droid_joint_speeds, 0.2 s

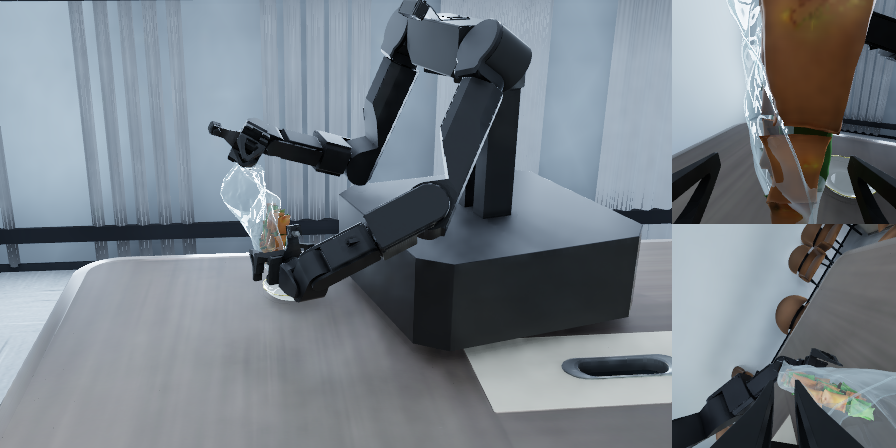R joints -22 8 5 -88 -81 5 68, 490 -61 411, 35 93 -13, 43 -28 -86, 15. L joints 35 -19 -40 39 -15 -57 65, 466 84 239, 17 -98 12, -98 -17 -4, 99. Camera 896 1689 906, -32 -88 -34, -94 34 0

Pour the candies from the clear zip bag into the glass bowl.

[0.00, 0.00, 0.00, 0.00, 0.00, 0.00, 0.00, 1.00, -0.03, 0.00, 0.04, 0.03, 0.03, 0.01, -0.07, 0.44]
